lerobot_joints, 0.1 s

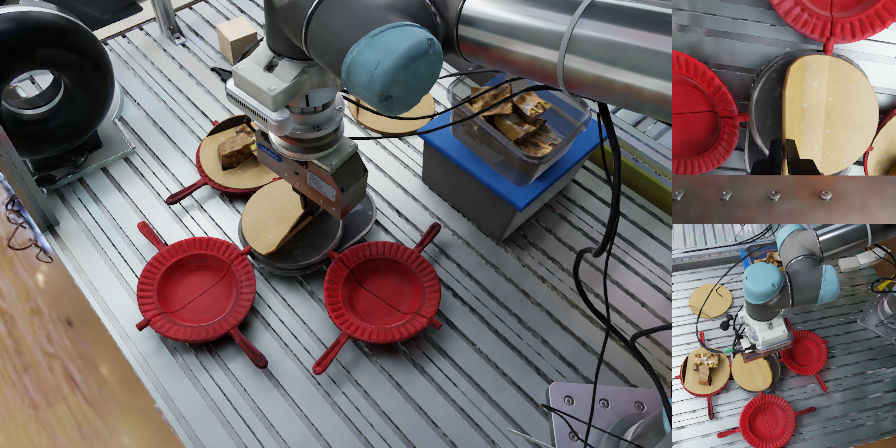R joints -1 -82 100 -108 -90 262, 524 102 102, 0 0 -100, 99 14 0, 3. Camera 141 399 729, 44 -39 -81, -65 -76 2
{"j1.pos": -0.8, "j2.pos": -82.5, "j3.pos": 99.5, "j4.pos": -107.9, "j5.pos": -90.0, "j6.pos": 261.5, "grip.pos": 2}

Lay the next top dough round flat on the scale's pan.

{"j1.pos": -1.0, "j2.pos": -83.0, "j3.pos": 102.1, "j4.pos": -109.9, "j5.pos": -89.9, "j6.pos": 261.4, "grip.pos": 0}
